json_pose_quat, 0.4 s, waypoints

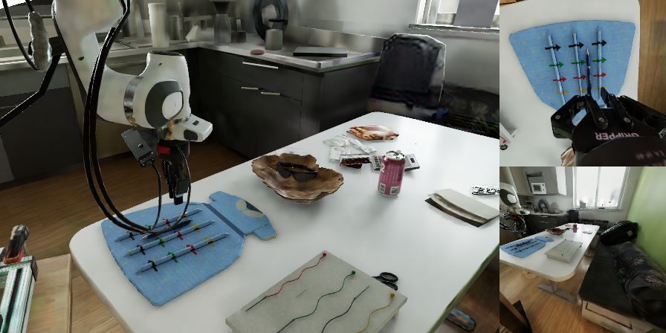R 396 312 97, -2 6 -100, -15 99 6, 30. Camera 277 -510 572, 32 84 -44, 93 -36 0
{"arm": {"position": [0.396, 0.312, 0.097], "rotation": [0.008, 0.075, -0.997, -0.029], "gripper": 0.030}}

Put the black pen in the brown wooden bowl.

{"arm": {"position": [0.379, 0.304, 0.094], "rotation": [0.001, 0.126, -0.992, -0.002]}}
